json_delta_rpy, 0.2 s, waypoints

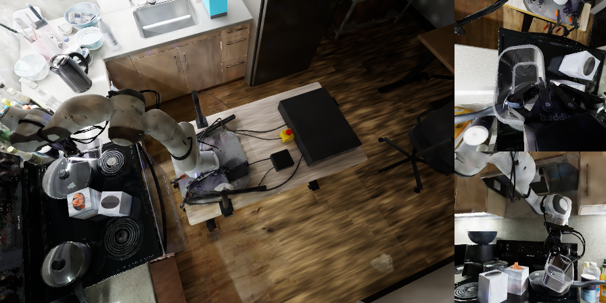R 524 -177 215, -25 21 -95, -9 97 24, 8. Camera -43 474 1254, -13 -36 -93, -94 35 0

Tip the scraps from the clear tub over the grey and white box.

{"arm": {"position": {"x": 8.6, "y": -42.0, "z": -16.4}, "rotation": {"roll": -6.9, "pitch": 4.0, "yaw": -2.3}, "grip": 0.00}}
